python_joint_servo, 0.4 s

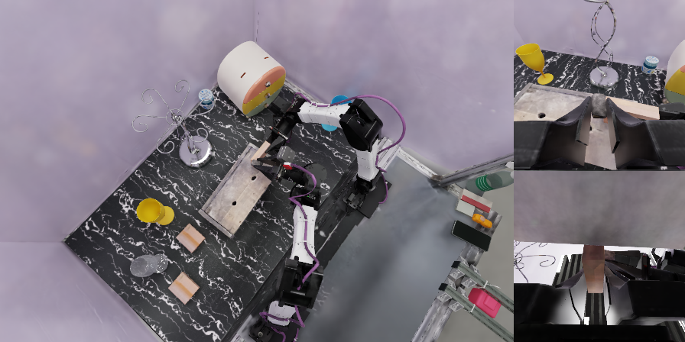R joints 1 118 78 -39 -87 100, 383 -126 193, -1 100 -7, -100 -1 -1, 21. L joints -65 117 85 36 -81 5, 356 -54 254, 96 29 0, 29 -96 0, 22. Camera 207 161 1056, 16 -23 -96, -79 -62 1
right.servo_j([0.019, 2.065, 1.359, -0.682, -1.516, 1.746])
right.gripper.move(0.021)
left.servo_j([-1.127, 2.035, 1.488, 0.629, -1.416, 0.087])
left.gripper.move(0.022)

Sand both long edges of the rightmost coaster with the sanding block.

right.servo_j([0.021, 2.054, 1.345, -0.641, -1.512, 1.793])
right.gripper.move(0.000)
left.servo_j([-1.113, 2.004, 1.542, 0.509, -1.419, 0.044])
left.gripper.move(0.000)
